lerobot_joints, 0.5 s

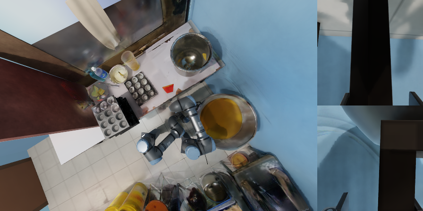R joints -62 -185 -81 -123 22 206, 454 -416 411, 13 -97 19, -99 -13 2, 73. L joints -134 -221 -27 46 88 180, 446 -405 227, 65 -66 -38, 71 70 -1, 72. Camera 304 -36 1956, 7 14 -99, 10 -99 -13
{"right_j1.pos": -62.4, "right_j2.pos": -185.4, "right_j3.pos": -80.7, "right_j4.pos": -123.3, "right_j5.pos": 22.4, "right_j6.pos": 206.3, "right_grip.pos": 83, "left_j1.pos": -133.6, "left_j2.pos": -221.0, "left_j3.pos": -27.0, "left_j4.pos": 45.7, "left_j5.pos": 88.4, "left_j6.pos": 180.1, "left_grip.pos": 83}

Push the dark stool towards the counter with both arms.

{"right_j1.pos": -62.1, "right_j2.pos": -184.3, "right_j3.pos": -80.1, "right_j4.pos": -122.7, "right_j5.pos": 21.8, "right_j6.pos": 204.6, "right_grip.pos": 82, "left_j1.pos": -132.1, "left_j2.pos": -220.0, "left_j3.pos": -27.4, "left_j4.pos": 45.7, "left_j5.pos": 89.2, "left_j6.pos": 179.8, "left_grip.pos": 82}
